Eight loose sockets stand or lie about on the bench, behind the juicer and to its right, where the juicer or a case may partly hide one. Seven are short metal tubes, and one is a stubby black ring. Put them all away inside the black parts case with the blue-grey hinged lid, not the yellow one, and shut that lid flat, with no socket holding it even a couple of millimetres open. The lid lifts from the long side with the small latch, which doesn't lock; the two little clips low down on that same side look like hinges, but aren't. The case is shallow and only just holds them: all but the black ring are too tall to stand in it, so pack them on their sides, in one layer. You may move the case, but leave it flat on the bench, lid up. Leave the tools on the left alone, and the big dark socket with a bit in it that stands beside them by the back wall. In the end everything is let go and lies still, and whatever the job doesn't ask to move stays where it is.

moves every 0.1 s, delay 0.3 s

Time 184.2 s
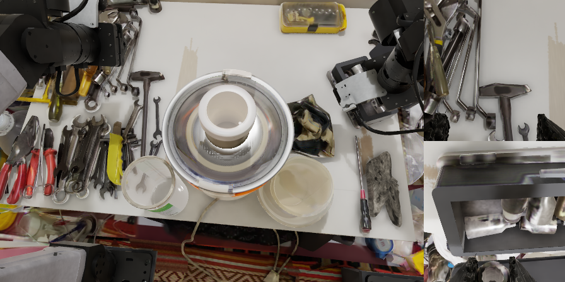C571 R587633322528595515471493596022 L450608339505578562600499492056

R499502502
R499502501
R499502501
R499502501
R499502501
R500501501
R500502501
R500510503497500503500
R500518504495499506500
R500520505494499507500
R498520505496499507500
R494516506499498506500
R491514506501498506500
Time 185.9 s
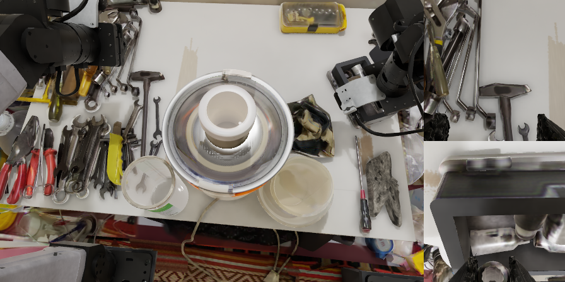C571 R589640321526596510472498596022 L450608339505578562600499492056

R492515502500499504500
R492515502500499504500
R493512503500499504500
R493509505501499504500
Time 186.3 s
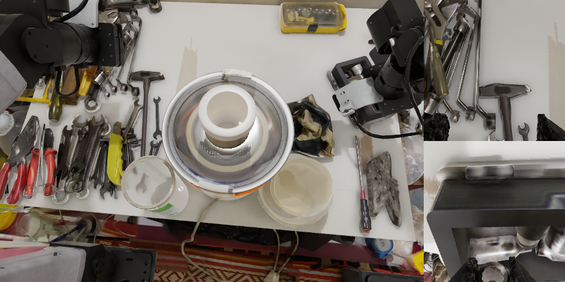C571 R589642321526596510472498596022 L450608339505578562600499492056

R493507505501499504500
R494507504500499504500
R494506503500499504500
R493506503500499504500
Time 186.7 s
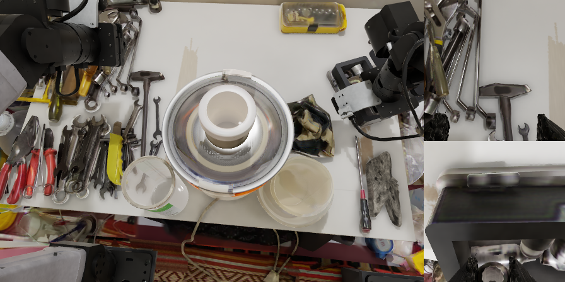C571 R589643321526596510472498596022 L450608339505578562600499492056

R494505503500499504500
R495504502500499503500
R497502501
hold
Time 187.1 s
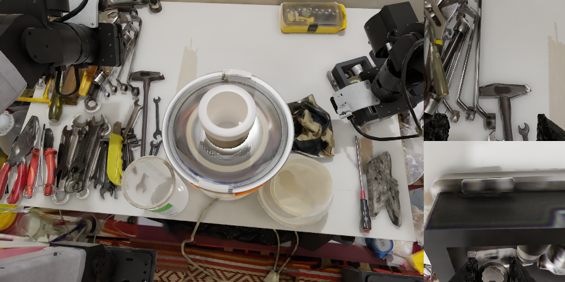C571 R588644322525596510472497596022 L450608339505578562600499492056

hold
hold
hold
hold
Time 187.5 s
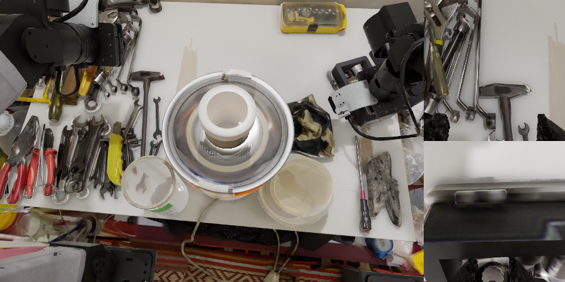C571 R587645322522597511471496596022 L450608339505578562600499492056

R499501497
R496502495
R497501496500500500514
R497498499501501500508
R497496500
R498496496
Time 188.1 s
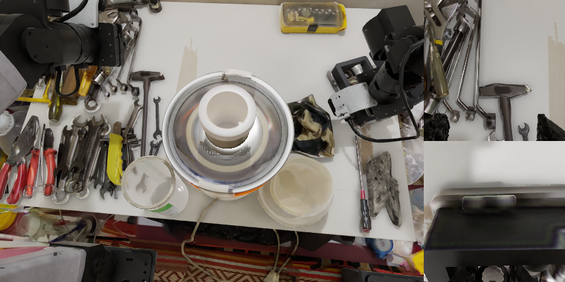C571 R587646321522597510471497596023 L450608339505578562600499492056

R498497496
R498497496
R499497496
R500481497
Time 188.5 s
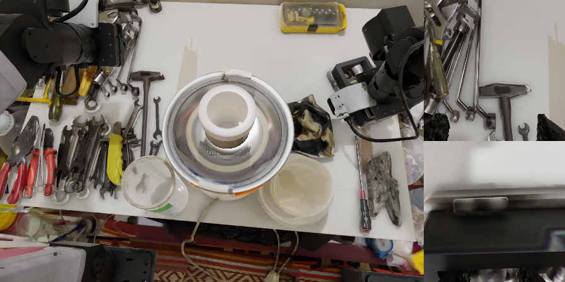C571 R587646322522597511471496596030 L450608339505578562600499492056

R500466497
R501454498500505503500
R502447500502510506500
R504450500504516510500
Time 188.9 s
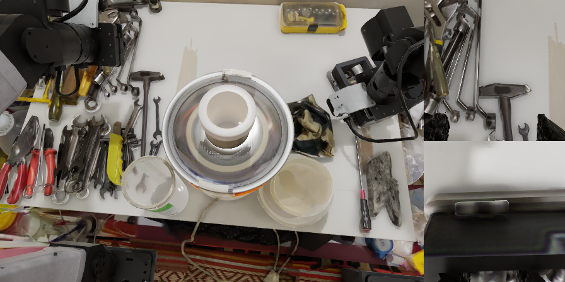C571 R586646321522597510471497596030 L450608339505578562600499492056

R505456498504520513500
R509462498503523514500
R508463499503524515500
R506463500505525515500
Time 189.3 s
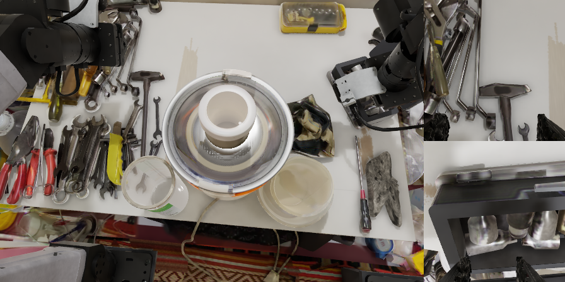C571 R586634322518598510479494598030 L450608339505578562600499492056

R505463500505526515500
R506465501506526513500
R507467503507527512500
R508471504507527511500
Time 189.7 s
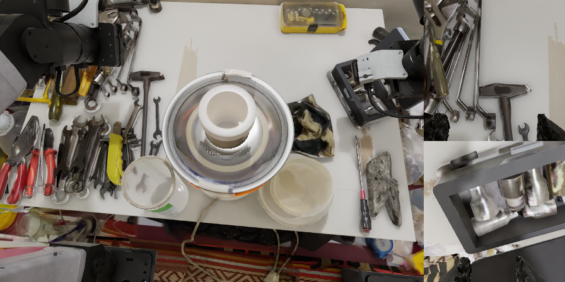C571 R589628322509599508503492600030 L450608339505578562600499492056

R508473505508528510500
R509475508508528510504
R510476509508528509500
R511477510508529509507
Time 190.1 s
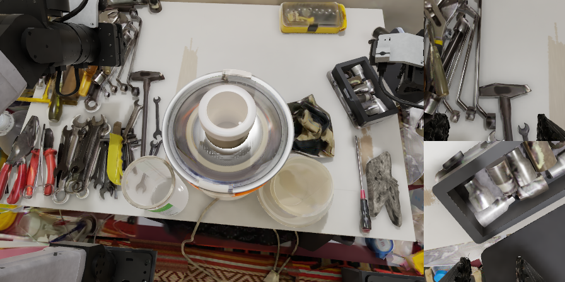C571 R591623322502600510529490595030 L450608339505578562600499492056

R511477511508529509505
R512477512508529510506
R512477513509529510500
R512478513508529510507
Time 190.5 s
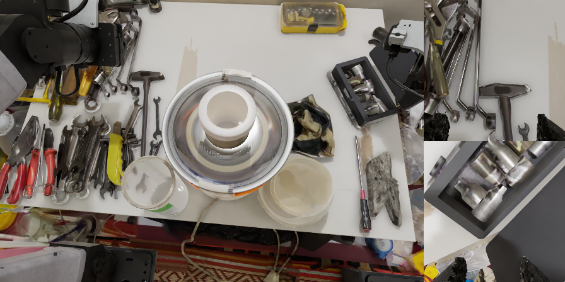C571 R594621323498599511554491584036 L450608339505578562600499492056

R512479514508528509505
R511479515508527509500
R511481515508525508500
R509484514507521507500
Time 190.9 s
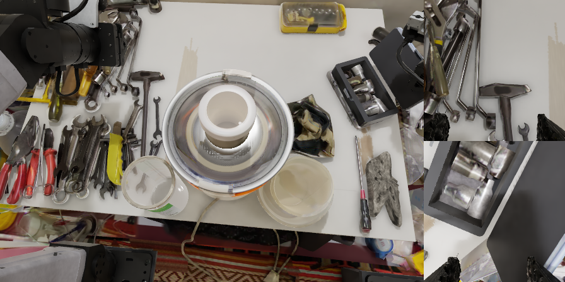C571 R598620324495599513575495566044 L450608339505578562600499492056

R509486514507519507500
R509487515507519507500
R511488516507519507500
R509488516507514505500
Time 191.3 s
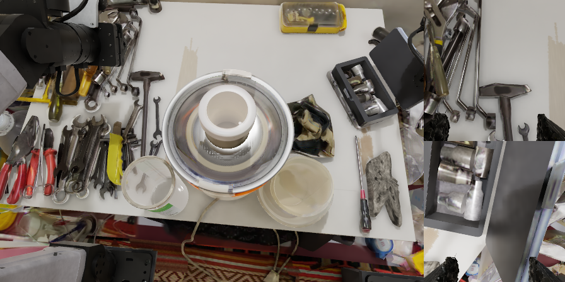C571 R600619324493599515588500547045 L450608339505578562600499492056

R506488515507509503500
R504488515507505502500
R503488515507503501500
R503489515507502501500
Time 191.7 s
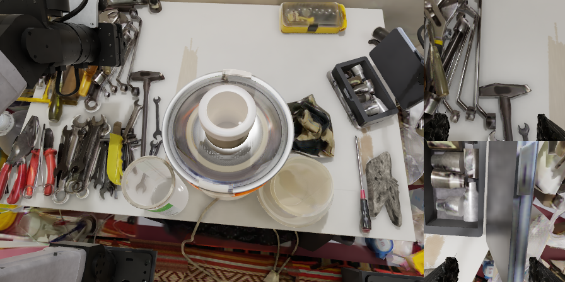C571 R602619324491598515594504533045 L450608339505578562600499492056

R503489515507502501500
R503492512506501501500
R503495509504501501500
R502498506
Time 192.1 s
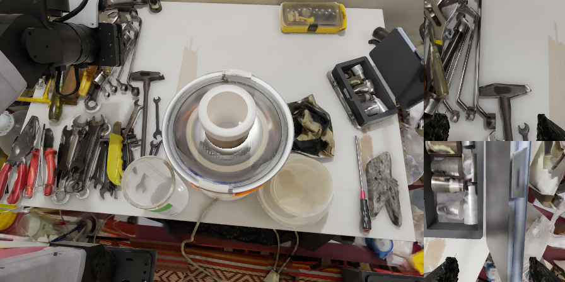C571 R602618325490598517595504530045 L450608339505578562600499492056

R501499504
R500501502
R500502501
R500502500
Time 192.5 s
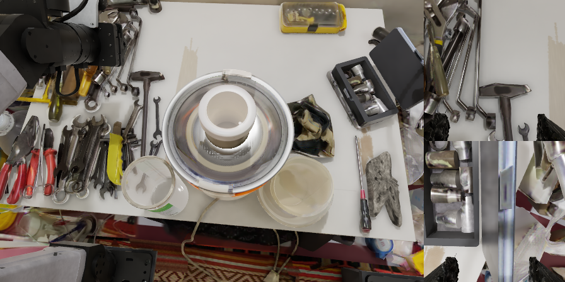C571 R603616328490597521595504529045 L450608339505578562600499492056

R500502500
R500502500
R500502500
hold
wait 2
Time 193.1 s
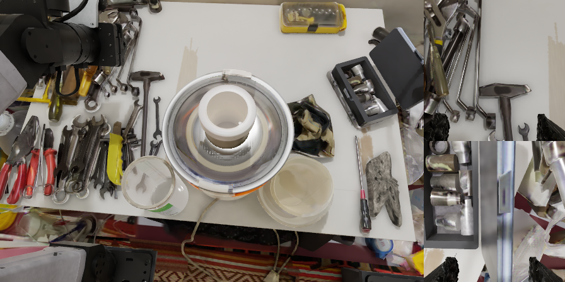C571 R603616328490597522595504529045 L450608339505578562600499492056

hold
R506506508503500494500
R511512516507500488500
R511520514507501485500
R511527506505502483500
R505524499503502483500
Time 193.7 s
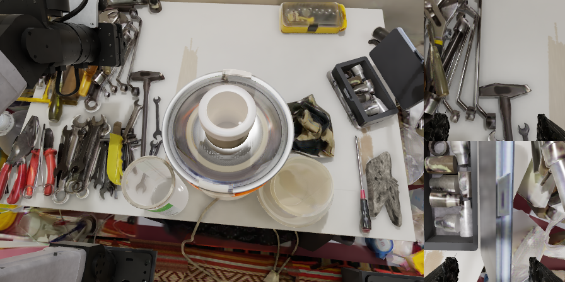C571 R603616330490597523596502529045 L450608339505578562600499492056

R502517496504502482500
R497503496507502482500
R494493495508502481500
R492484496510503481494
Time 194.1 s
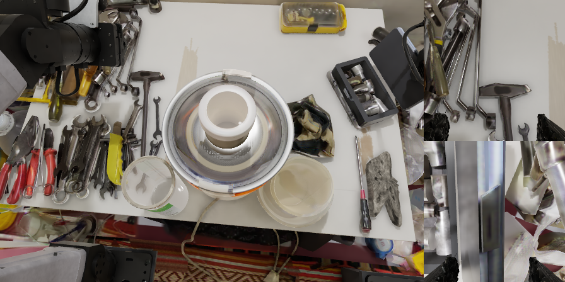C571 R604627331501597524595492530045 L450608339505578562600499492056

R492483496510503481494
R492486495510503482493
R493489494509504482500
R494490493509504482500
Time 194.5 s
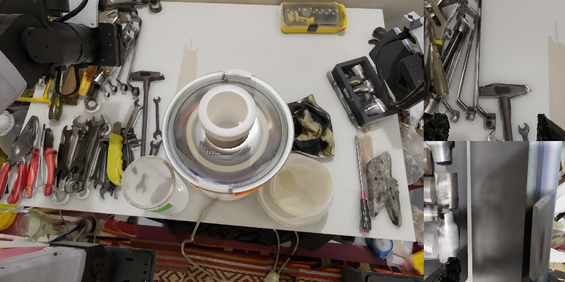C571 R599630329513595527593478531041 L450608339505578562600499492056

R495491493509504482500
R496491493509504482500
R498491494510504481500
R499491494510503481500
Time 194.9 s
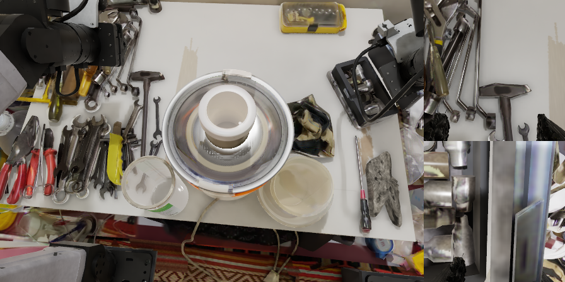C571 R593630328525592531589465530037 L450608339505578562600499492056

R500492494510503482500
R502493495510504482500
R503494496509504482500
R504495496509504482500
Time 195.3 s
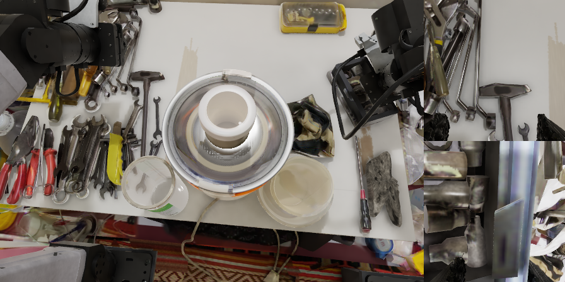C571 R589632326536586535583453529037 L450608339505578562600499492056

R505499495507503482500
R505503494506503483506
R505505493505503483506
R505504493505503484507
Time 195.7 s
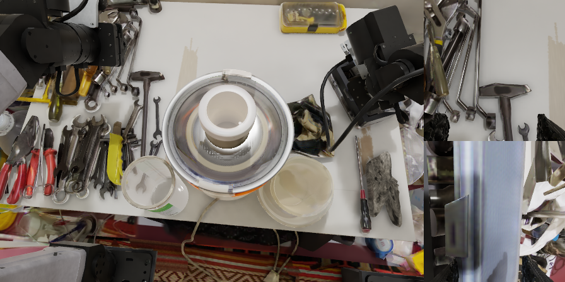C571 R586631326545579540578442526037 L450608339505578562600499492056

R505503494505503485500
R505502494504503487500
R506502494504502487500
R505503493503502489500
